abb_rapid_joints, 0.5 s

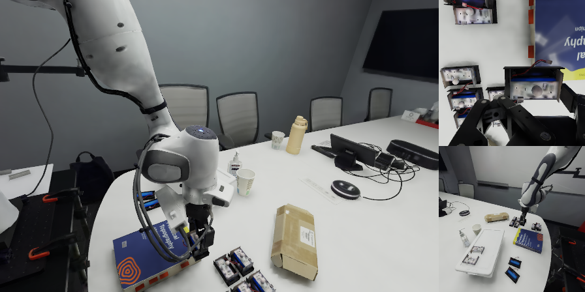R joints -22 34 -3 -127 2 163 -27, 492 -221 135, 1 -1 -100, 0 100 -1, 70. Camera 293 -611 664, 47 76 -45, 87 -49 8
MoveAbsJ [-21.5,34.3,-2.5,-126.7,2.1,163.2,-26.9], vmax, fine, tool0;
g_MoveTo 70.3;

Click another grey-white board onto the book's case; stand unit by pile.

MoveAbsJ [-27.5,47.2,-0.9,-111.8,1.6,160.1,-34.3], vmax, fine, tool0;
g_MoveTo 29.9;
